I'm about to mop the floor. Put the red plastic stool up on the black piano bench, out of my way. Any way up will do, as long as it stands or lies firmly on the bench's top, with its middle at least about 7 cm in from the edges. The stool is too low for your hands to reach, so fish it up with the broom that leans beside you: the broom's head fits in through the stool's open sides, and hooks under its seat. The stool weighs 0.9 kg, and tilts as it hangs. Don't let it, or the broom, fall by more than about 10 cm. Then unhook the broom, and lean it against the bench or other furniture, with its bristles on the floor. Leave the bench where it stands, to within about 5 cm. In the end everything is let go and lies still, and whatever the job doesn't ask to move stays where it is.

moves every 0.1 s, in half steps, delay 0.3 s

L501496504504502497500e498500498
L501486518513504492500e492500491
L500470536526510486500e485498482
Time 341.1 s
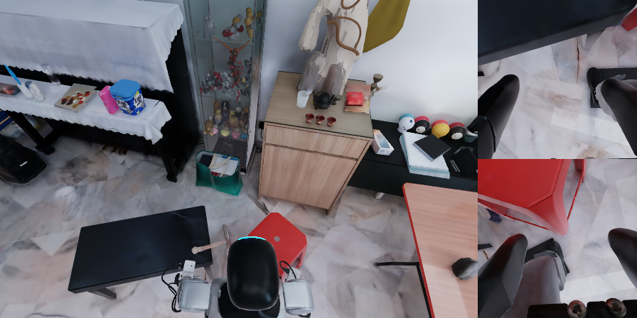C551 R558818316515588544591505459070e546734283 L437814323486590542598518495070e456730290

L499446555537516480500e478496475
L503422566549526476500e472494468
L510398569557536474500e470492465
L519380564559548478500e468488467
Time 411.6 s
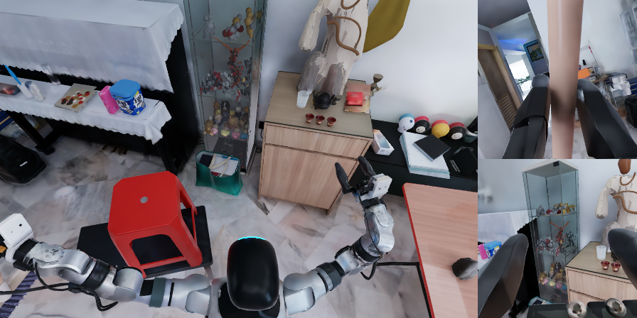C551 R581638358474475593596501527069e583687300 L352625303410467527516534593017e428670283

hold
hold
hold
L501500504502502500490e500500500
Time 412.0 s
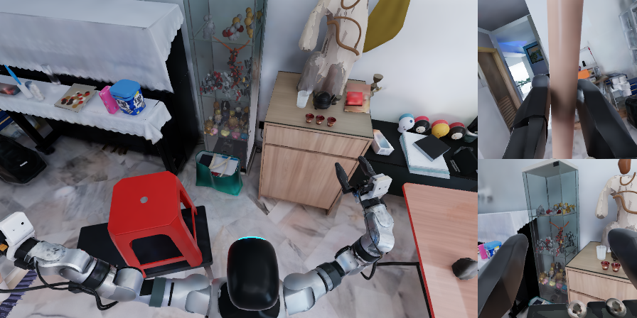C551 R581638358474475593596501527069e583687300 L352624304410466528516535592017e428671283

L508498521504510499490e499502504
L518494550508520501490e497506509
L534490580511534502490e496510515
L552488607513546504490e495514521
L575482631513556506490e496516527
L604476649512566508490e499514529
L636468656515576508490e501510532
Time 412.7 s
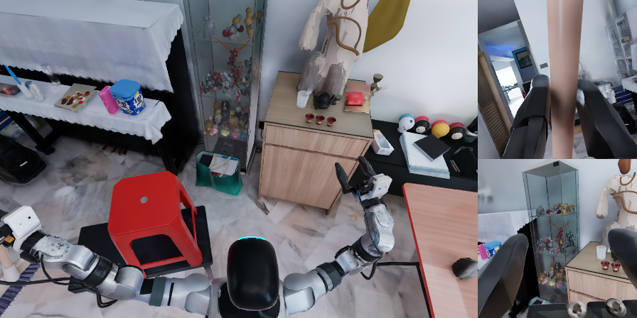C551 R581638358474475593596501527069e583687300 L356623313415463538528530591017e427671284

L671468662512586508490e504508536
L707468656509594507490e507504539
L741470640506600509490e511498541
L769478617500604512490e515494542
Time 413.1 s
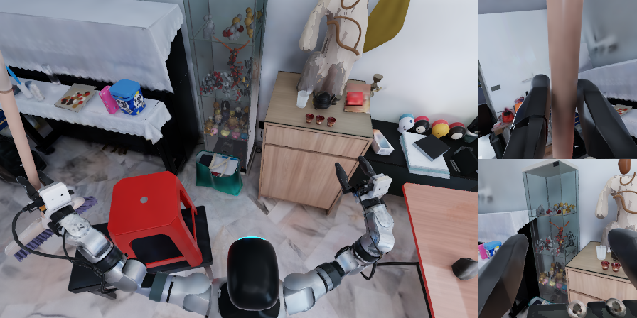C551 R581638358474475593596501527069e583687300 L375618339438455565561526575017e427674290

L790488583496606515490e517490542
L800500547491604518490e521486541
L796514509487600520490e522482537
L778528478484594523490e524478533
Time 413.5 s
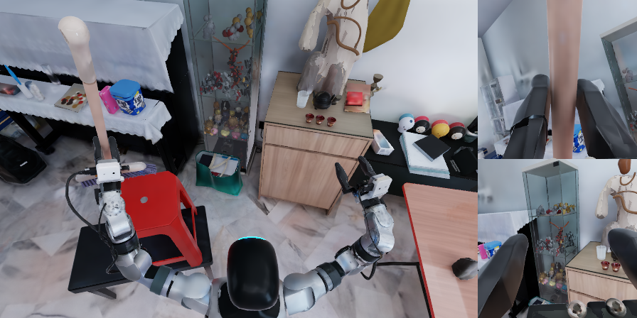C551 R581638358474475593596501527069e583687300 L418613363489450586591530529017e429674297

L752542454482586523490e525476528
L717550437480576524490e524476524
L679552429479564522490e521478519
L635546433483550519490e519480515
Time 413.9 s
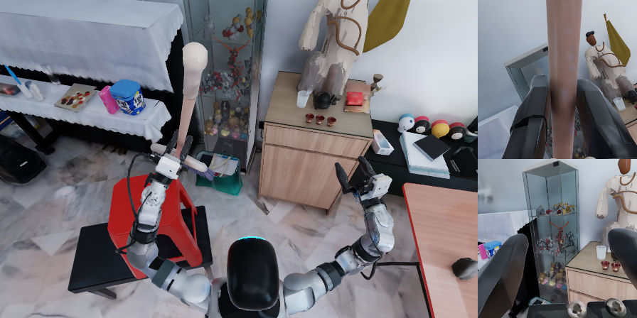C551 R581638358474475593596501527069e583687300 L470617365547461579585545471018e433671303

L596534445486536514490e516484511
L555516462493522507490e511488506
L523494480498510500490e507492503
L505482491
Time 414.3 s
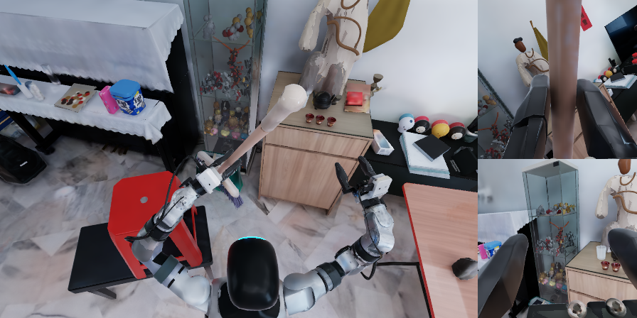C551 R581638358474475593596501527069e583687300 L502628354579480558559551438018e436667307

L497474492503502493490
L495474495503502491490
L495474495503502491490
L495472495503500491490
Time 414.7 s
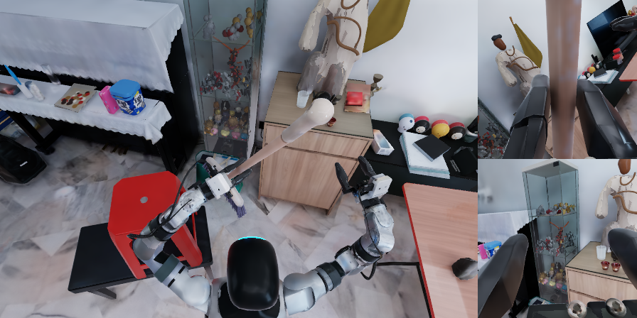C551 R581638358474475593596501527069e583687300 L507632351583486554552551432018e437667307

L495476495503500493490
L495484497
L498494500
hold
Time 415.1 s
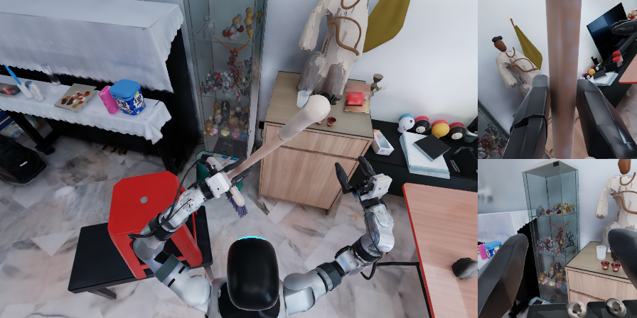C551 R581638358474475593596501527069e583687300 L507630350583484553553550432018e437666307

hold
hold
hold
L500502502e500500502
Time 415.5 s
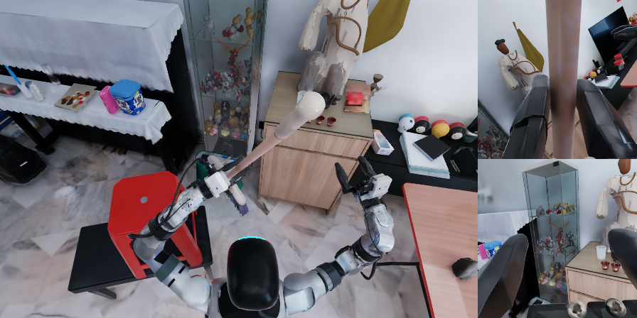C551 R581638358474475593596501527069e583687300 L507629350583483553554550432018e438666308

L500508512498500500490e501506504
L498520527498500498490e502512510
L497534543495498495490e500522514
L496546551495500495490e501530518
L498558559493500495490e501538520
L494572564493500495490e501544520
L492584562493500493490e499552518
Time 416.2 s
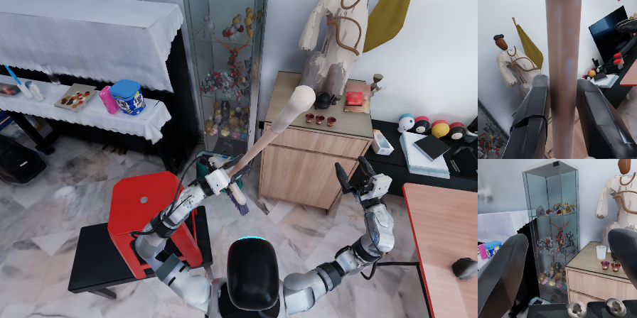C551 R581638358474475593596501527069e583687300 L506633355583483554554547431018e438669309

L491598556493500493490e498560514
L492608548493502495490e500566510
L492618536493502495490e499570504
L490624524495504495490e497574494
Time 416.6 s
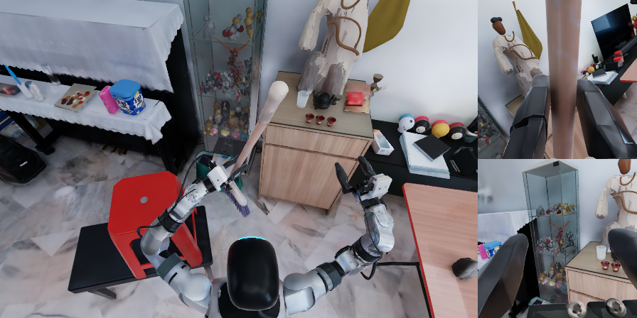C551 R581638358474475593596501527069e583687300 L505649368582485556556540428018e438678313

L491630506495506495490e498576486
L492630489495506495490e498576478
L495630472495508495490e497574470
L497622456497510494490e500570462
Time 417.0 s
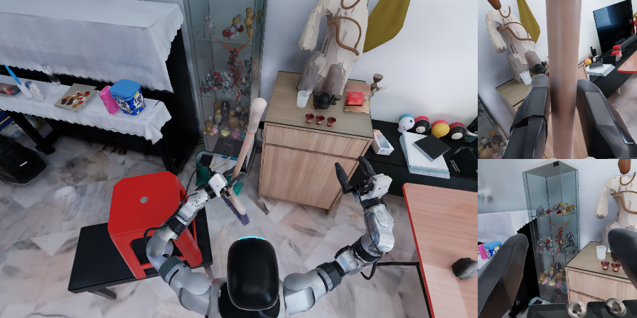C551 R581638358474475593596501527069e583687300 L503674376581488557558531424018e438691313

L499612443497510494490e499564456
L501604433497510494490e500558451
L504590426497510492490e502550449
L505574422498510490490e502544449
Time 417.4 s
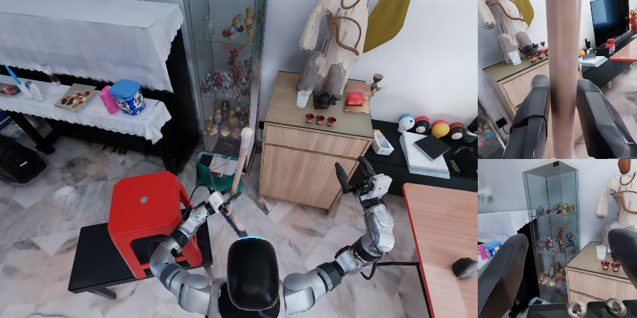C551 R581638358474475593596501527069e583687300 L500702372582491556557523421018e437705307

L507562422496512490490e502536451
L510548425497510492490e503528455
L509534436497510492490e502520461
L509520448501508492490e501514471
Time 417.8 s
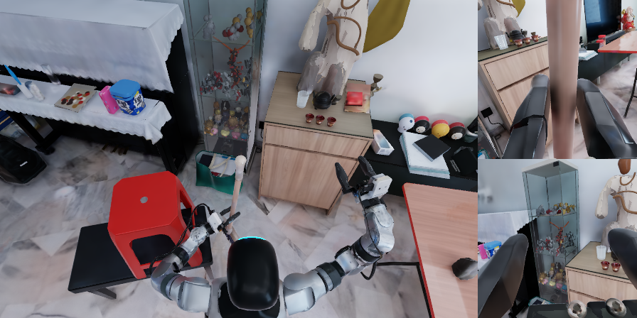C551 R581638358474475593596501527069e583687300 L499721361584492554555518418018e438715298

L510504464503506491490e501508482
L508496476501506494490e500504490
L509496482499506494490
L510494486499504494490
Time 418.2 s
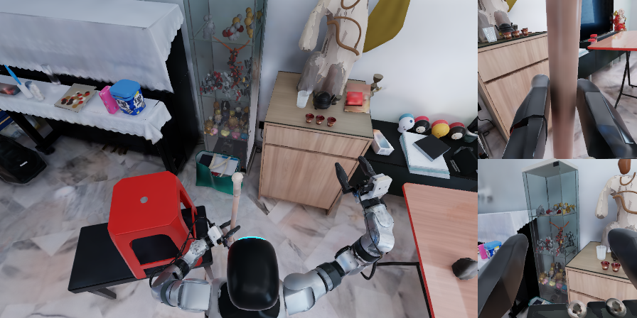C551 R581638358474475593596501527069e583687300 L499729352585492552553515416018e438718292

L508492488
L506490489
L506490489499504496490
L507490491
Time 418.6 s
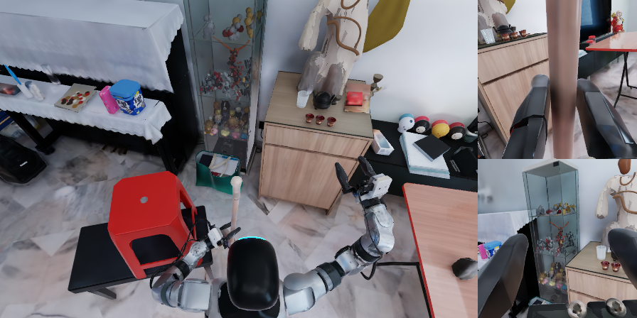C551 R581638358474475593596501527069e583687300 L500730351585491551552515416018e438719291

L503496493
L501500496
hold
hold
